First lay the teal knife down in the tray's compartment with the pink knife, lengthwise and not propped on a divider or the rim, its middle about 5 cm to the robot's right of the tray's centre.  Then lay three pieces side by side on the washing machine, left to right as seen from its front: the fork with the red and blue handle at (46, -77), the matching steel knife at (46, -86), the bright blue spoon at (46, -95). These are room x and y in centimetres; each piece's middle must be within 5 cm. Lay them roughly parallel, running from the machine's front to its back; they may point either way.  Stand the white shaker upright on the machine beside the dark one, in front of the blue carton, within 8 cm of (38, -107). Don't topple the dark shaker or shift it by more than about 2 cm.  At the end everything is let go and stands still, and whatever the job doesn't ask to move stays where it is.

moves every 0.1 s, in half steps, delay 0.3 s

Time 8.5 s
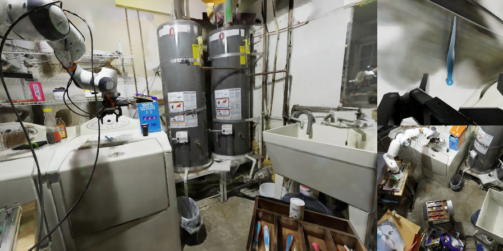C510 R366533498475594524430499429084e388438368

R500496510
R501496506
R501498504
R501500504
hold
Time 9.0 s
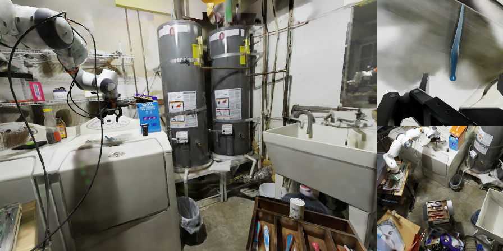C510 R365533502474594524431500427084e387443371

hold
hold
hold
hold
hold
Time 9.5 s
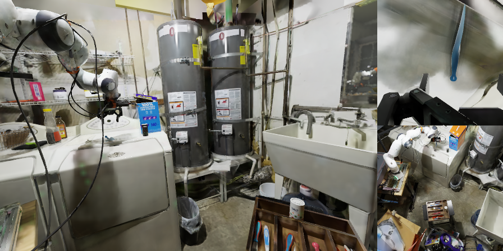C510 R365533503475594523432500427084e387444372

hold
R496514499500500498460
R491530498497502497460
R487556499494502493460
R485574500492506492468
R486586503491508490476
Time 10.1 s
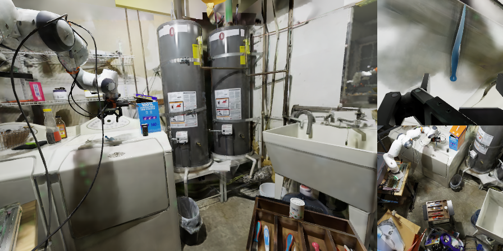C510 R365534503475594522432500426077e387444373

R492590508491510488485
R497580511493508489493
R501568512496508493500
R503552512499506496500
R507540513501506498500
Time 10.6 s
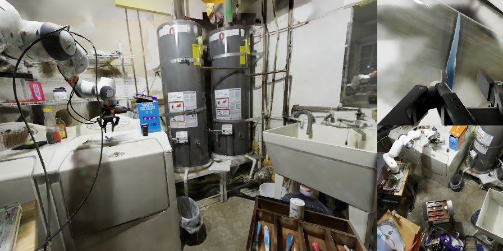C510 R361548501479596517432498426040e384450376

R509528512503506497500
R507522513503506497500
R507514513503506497500
R505506513503506497500
R505502511505506497500
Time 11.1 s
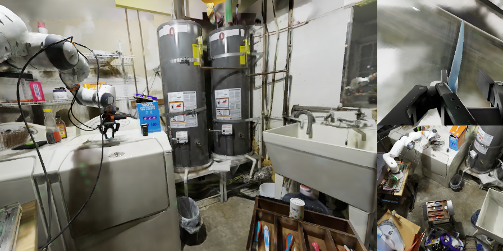C510 R361557501481597514432498427040e383456379

R505502511503506497500
R506502509503506497500
R506502509503506497500
R506502507503504497500
R503502505
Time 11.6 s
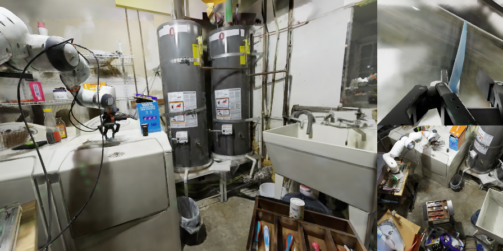C510 R361558501481597515432498427040e383457379

hold
hold
hold
hold
hold
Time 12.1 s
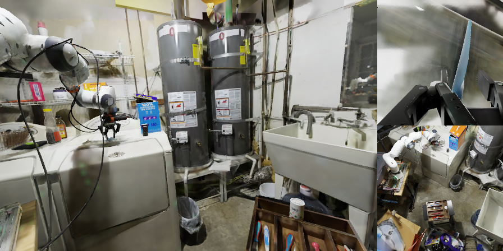C510 R361558503483597517430500429040e382457379

hold
R500500498500500500461
R500500498500500500461
R500500498500500500463
R500500498500500500472
R500500498500500500480
R500500498500500500489
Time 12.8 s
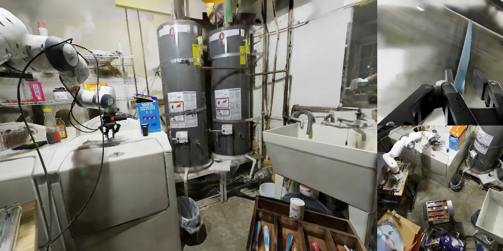C510 R361558503483597517430500429024e382457379

R500500498500500500492
R500500498500500500492
R500500498500500500492
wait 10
R499484494
R500470494
R501446487
R501426481
R504416468
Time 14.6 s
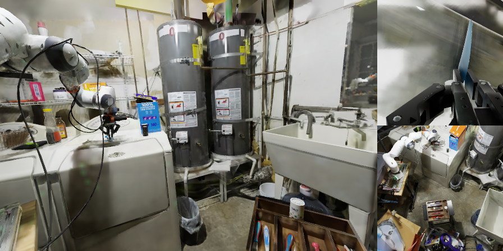C510 R361558503483597517430500429009e382457379

R505414455
R508426449
R507438447
R508460457494500501492
R508476467
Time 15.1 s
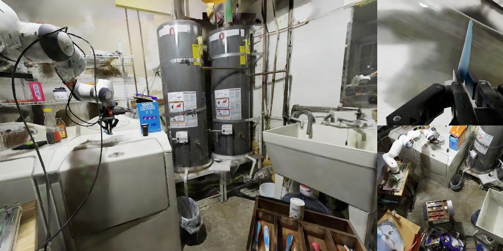C510 R361547501483597519430502429009e382450375

R507488478
R507492486
R504492493
R505490495
R503490495
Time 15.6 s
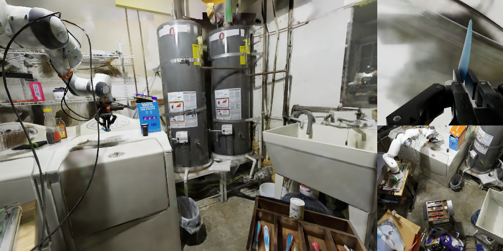C510 R362542496484597518430502429009e383442371

R501490496
R498494499
R494498500
R494500501
R494502501
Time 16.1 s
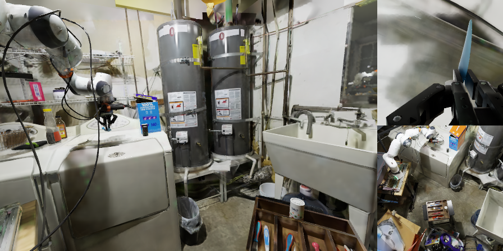C510 R363541495484597517430501429009e383442371

R497502503
hold
hold
hold
hold
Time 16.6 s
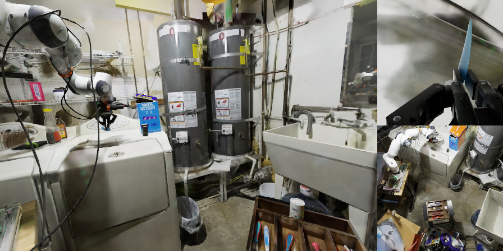C510 R362540495483597517430500429009e383441371

hold
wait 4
R516498488
R532496471500504500492
R557488447500508500492
R574480426502510500492
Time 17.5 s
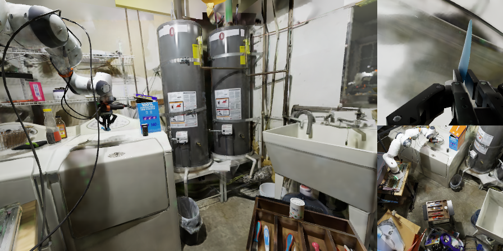C510 R362541495483597517430500429009e384441370

R595470400502512500492
R606466381504514499492
R618468363503518497492
R624474354503520497492
R628482351501522498492
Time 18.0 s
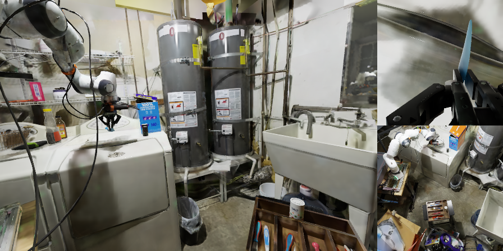C510 R374540488483597516427498432009e387435365

R628488351503522497492
R627494355503524497492
R625498357503524497492
R624502360503524497492
R625502364505524497492
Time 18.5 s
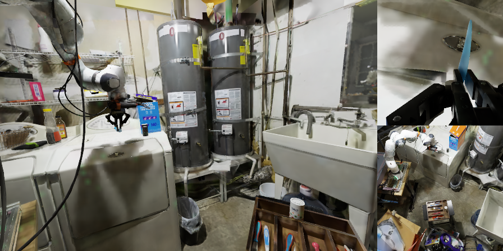C510 R397539466485597518419498442009e393422351

R626506368505526497492
R624508370505526497492
R623510373503528497492
R624510376503528497492
R624512378505528497492
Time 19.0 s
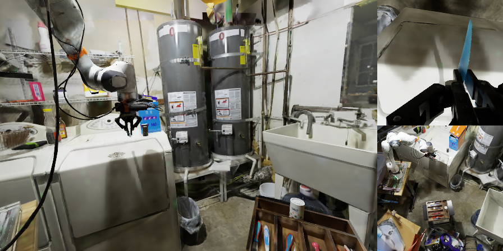C510 R422542443487597520411498455009e397415338

R625514382505528495492
R623518383505528495492
R624520385503528495492
R622520387503528497492
R625522389503528497492
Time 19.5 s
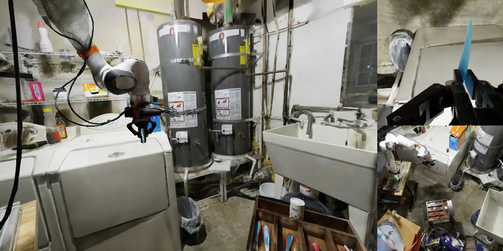C510 R446547421491597521404498471009e401413331

R628524392503530495492
R630530393503530495492
R633536395500528494492
R634540394501528496492
R640542399499528496492
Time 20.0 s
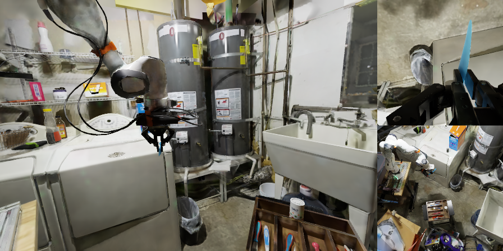C510 R469551400495597524401498489009e407413328

R645542402499528496492
R648544406499528494492
R648546406499526496492
R649548405499526496492
R649548405500526498492
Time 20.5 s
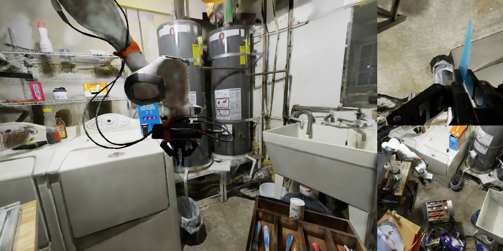C510 R492558379500597524400498507009e416416329

R650550407500524498492
R650550409500524498492
R653554410500524498492
R653556412500522500492
R656560414498522500492
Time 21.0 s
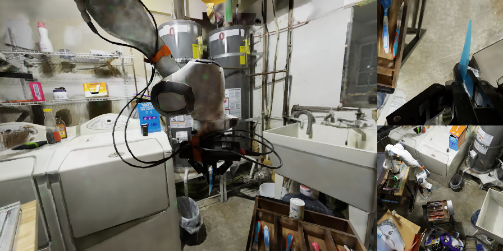C510 R517566360505597524403499524009e430425330

R658562413498520500492
R659568417498520499492
R660572421500522498492
R650572434500520498492
R643570444498518500492
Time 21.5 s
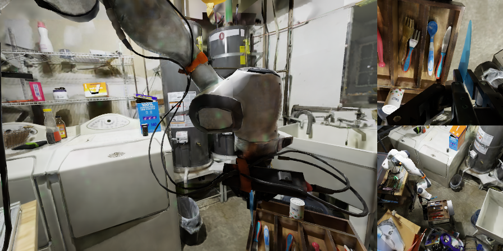C510 R541576342508597523407499536009e446439328

R625562456498516500492
R611554466498514499492
R588542474496510499492
R571530478496508499492
R550518485494506500492
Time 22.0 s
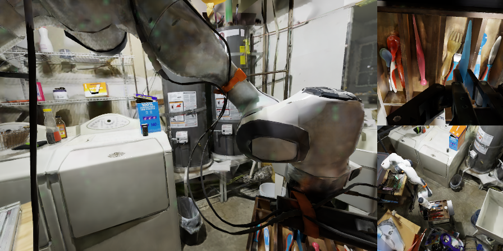C510 R563587330510597523411499545009e459458324

R534508489494504500492
R523500492494504501492
R516498492494504501492
R512496491494504501492
R510496489494504501492
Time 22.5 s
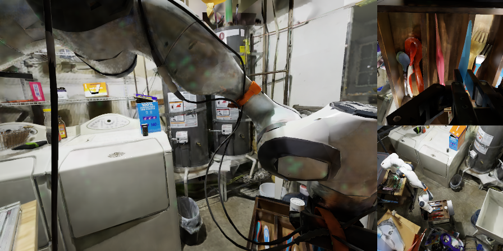C510 R572593328512596524412499548009e464469321

R508498490494502501492
R505500495
hold
hold
hold
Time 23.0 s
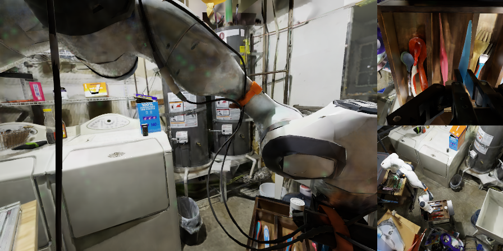C510 R574592327512597522413499549009e464470321

hold
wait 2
R507510513500498500492
R516522523500496500492
R527544533500492500492
R534562539500488500492
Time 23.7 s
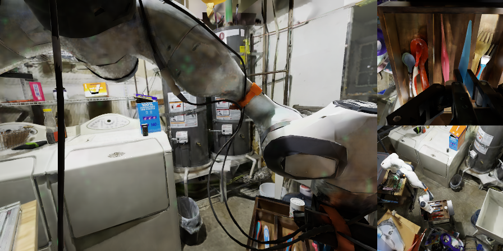C510 R574592327512597521413500549009e464472322

R531576532501490498492
R526582522501494498492
R521576511
R517566504
R517550502
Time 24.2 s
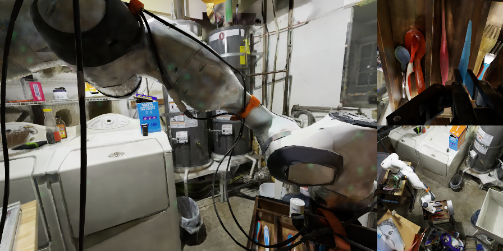C510 R576600332509597520410499544009e465481322

R516538500505500497492
R515528502505500497492
R511524503506500499492
R509520504506502499492
R509518502506502499492
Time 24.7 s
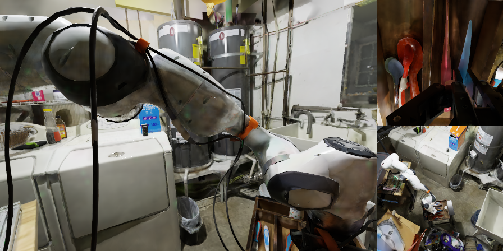C510 R577612333509598519410500543009e466493321

R509510502508502498492
R508504500508502498492
R506504499506502499492
R504504499
R504504499506502499514
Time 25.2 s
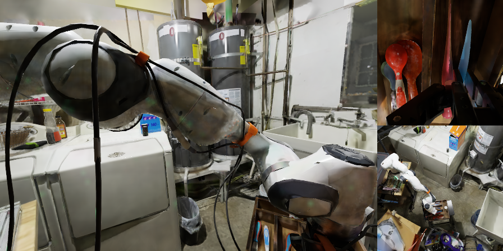C510 R578615334510598519410500543009e466498320

R504504499506502499508
R504502499504500499507
hold
hold
R503498503
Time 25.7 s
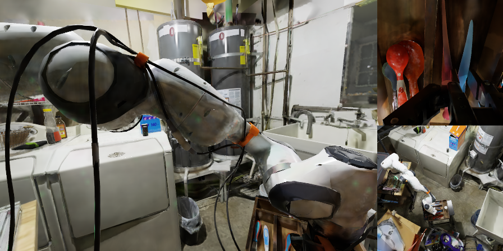C510 R578615333510597521410500544016e466498319

hold
hold
hold
hold
hold
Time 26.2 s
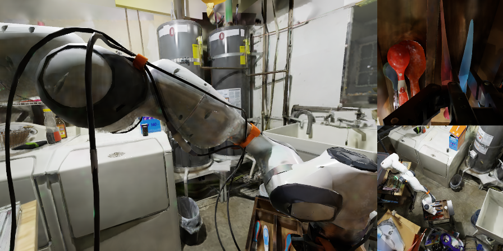C510 R578615334510597522410500544016e466499318

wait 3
R498488499
R496474499
R493450498
R491428498
R485408498
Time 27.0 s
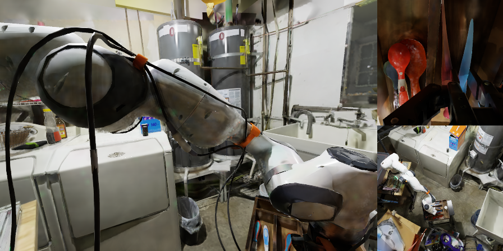C510 R578615334510597522410500543016e466498318

R477398499499504502500
R470394503499506504500
R462394505497508505500
R453404520495512505500
R447414534494514508500
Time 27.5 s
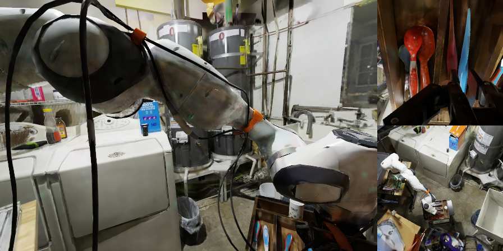C510 R581604334512597522410501543016e466490319

R442438556494518508510
R441458568494520508510
R446488571493520506507
R451508568491520504500
R463536548491520504500
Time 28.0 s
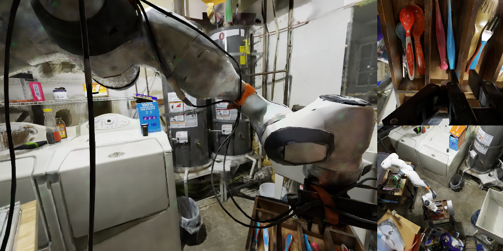C510 R578589341511597522411500546022e464475325

R473554533493520504500
R488564511492518502500
R500570498494516500500
R509558494496512499500
R514546497496510499500
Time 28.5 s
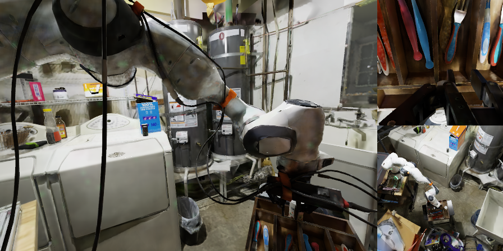C510 R571593354510598519415498553025e461474332

R514526499498508499500
R516510498498508499500
R514500497498508499500
R511496495498506499500
R507496494498506499500
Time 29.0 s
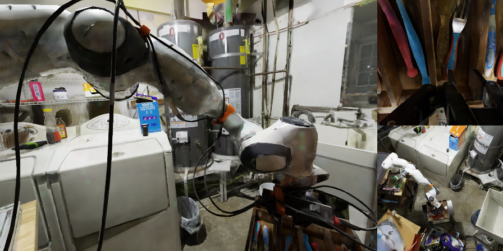C510 R570603354509598517417499556025e462481333

R505498495498506499500
R503500495
hold
hold
hold
